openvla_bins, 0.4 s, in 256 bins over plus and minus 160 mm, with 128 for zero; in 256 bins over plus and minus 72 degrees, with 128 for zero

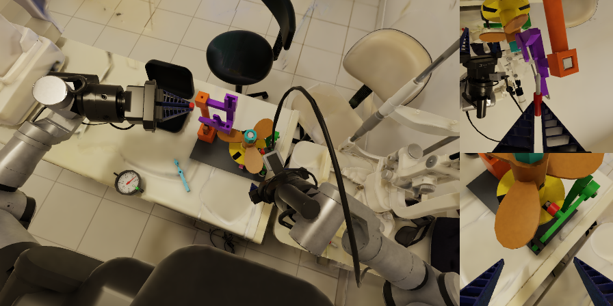R 116 73 698, -22 -21 95, 90 -41 12, 103. L -102 -114 580, 98 2 22, -1 -99 14, 11. Camera 786, 0 -33 -94

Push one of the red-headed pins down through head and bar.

128 128 128 128 128 128 255 141 90 107 113 141 101 0
